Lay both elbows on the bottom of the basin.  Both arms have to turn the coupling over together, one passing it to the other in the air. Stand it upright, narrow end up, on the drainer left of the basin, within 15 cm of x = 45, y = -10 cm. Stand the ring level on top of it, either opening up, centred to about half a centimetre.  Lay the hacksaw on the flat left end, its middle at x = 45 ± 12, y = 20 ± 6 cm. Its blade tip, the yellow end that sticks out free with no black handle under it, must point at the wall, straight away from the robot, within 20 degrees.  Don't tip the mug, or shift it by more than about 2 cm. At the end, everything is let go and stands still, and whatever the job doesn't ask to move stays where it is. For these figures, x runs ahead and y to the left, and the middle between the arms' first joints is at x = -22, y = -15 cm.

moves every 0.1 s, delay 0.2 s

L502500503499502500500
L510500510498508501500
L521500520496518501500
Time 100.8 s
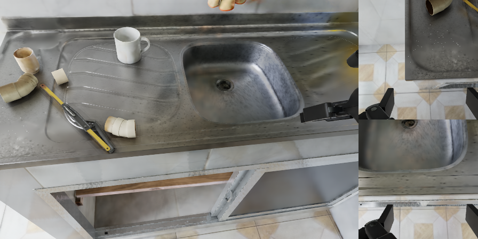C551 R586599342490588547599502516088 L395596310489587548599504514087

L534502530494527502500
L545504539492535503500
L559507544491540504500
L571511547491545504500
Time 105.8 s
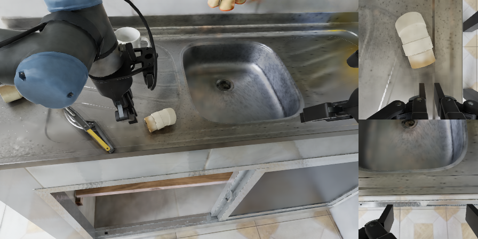C551 R586599342490588547599502516088 L482618349521598504518500402020

L509496504500494500533
L511496504500493500521
L510497504500494500509
L508497504500495500500
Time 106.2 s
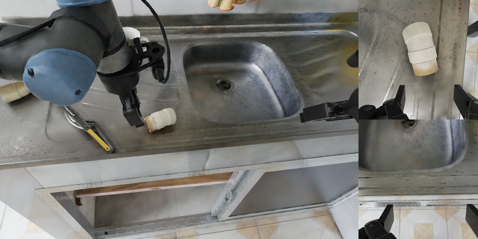C551 R586599342490588547599502516088 L486617350520598506526500404066

L506498503500497500500
L505499502500497500500
L505500502499496500500
L507499503499496500500
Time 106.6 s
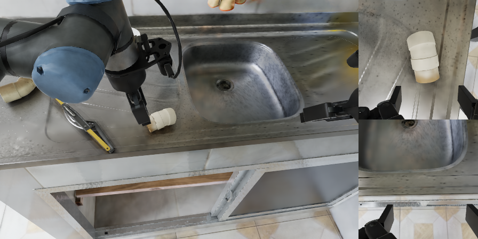C551 R586599342490588547599502516088 L488616352520598507532500405071

L506499503500496500500
L506500502500497500500
L505500502500497500500
L505500502500497500500
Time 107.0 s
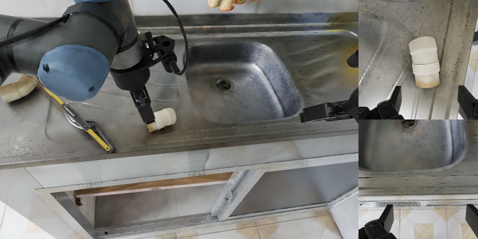C551 R586599342490588547599502516088 L490615352519598507536500407071

L504500501
L503500502500498500500
L503500501
L502500501500498500500
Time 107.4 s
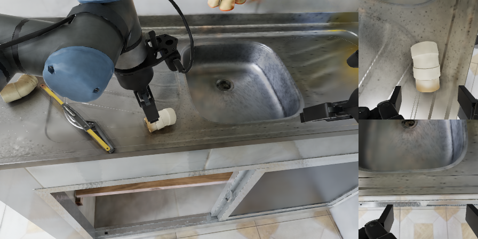C551 R586599342490588547599502516088 L492615353519598508540500408071

L503500501
L502501501500498500500
L503500501
L503501501499498500500
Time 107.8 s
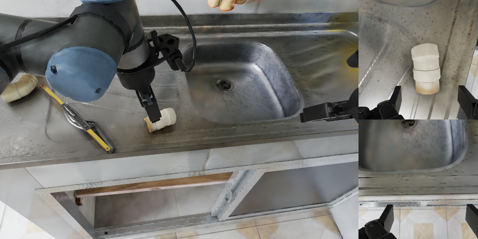C551 R586599342490588547599502516088 L493615353519598509541500409071

L503500502
L503501501500498500500
L502500501500498500500
L503501501
